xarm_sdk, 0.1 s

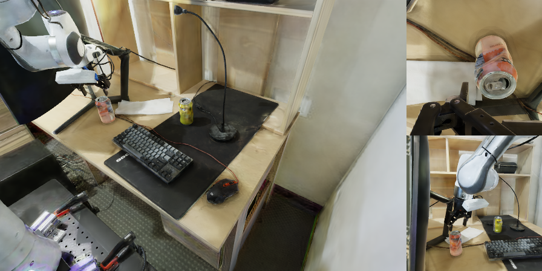R 497 403 154, 17 15 -97, -62 78 1, 89. Camera 99 -469 627, 61 45 -65, 59 -81 -1
arm.set_servo_cartesian([496.5, 402.8, 153.7, 179.4, 13.3, -141.6])
arm.set_gripper_position(848)

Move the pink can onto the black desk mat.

arm.set_servo_cartesian([503.8, 407.3, 154.4, 180.0, 14.2, -141.6])
